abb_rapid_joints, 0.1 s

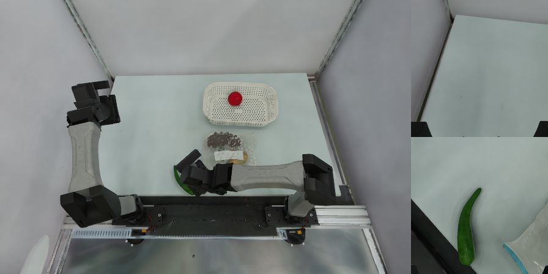R joints 81 93 68 -34 21 30, 98 54 110, 43 42 -80, 70 -71 0, 43. L joints 15 74 77 -48 5 5, 317 382 246, 70 10 -71, 14 -99 0, 38. Camera -177 1 955, 50 3 -87, 0 -100 -3
T_ROB_R: MoveAbsJ [81.1,92.6,67.7,-34.2,20.9,30.4], vmax, fine, tool0;
T_ROB_R: g_MoveTo 42.9;
T_ROB_L: MoveAbsJ [15.5,73.6,76.7,-48.5,5.2,5.0], vmax, fine, tool0;
T_ROB_L: g_MoveTo 38.2;

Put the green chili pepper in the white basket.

T_ROB_R: MoveAbsJ [84.1,95.6,68.0,-34.3,22.1,32.8], vmax, fine, tool0;
T_ROB_R: g_MoveTo 43.7;
T_ROB_L: g_MoveTo 38.0;
